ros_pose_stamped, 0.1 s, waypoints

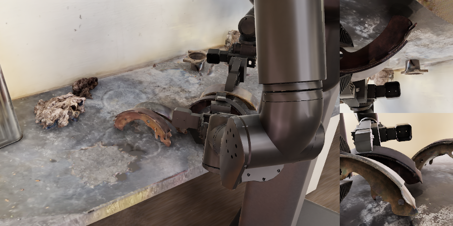R 217 -168 71, -22 94 -26, 5 -25 -97, 35. L 218 -100 69, 44 -87 -23, 3 -24 97, 34. Camera -166 719 635, 47 -68 -56, -82 -57 0
right_pose: {position: {x: 0.2173, y: -0.1676, z: 0.0710}, orientation: {x: -0.788, y: -0.086, z: 0.075, w: 0.605}}
right_gripper: {position: 0.0348}
left_pose: {position: {x: 0.2181, y: -0.1002, z: 0.0693}, orientation: {x: 0.769, y: 0.149, z: 0.167, w: 0.599}}
left_gripper: {position: 0.0343}

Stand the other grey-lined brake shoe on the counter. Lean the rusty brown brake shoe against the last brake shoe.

right_pose: {position: {x: 0.2136, y: -0.1626, z: 0.0661}, orientation: {x: -0.786, y: -0.083, z: 0.078, w: 0.608}}
right_gripper: {position: 0.0000}
left_pose: {position: {x: 0.2180, y: -0.1074, z: 0.0646}, orientation: {x: 0.767, y: 0.149, z: 0.167, w: 0.601}}
left_gripper: {position: 0.0000}
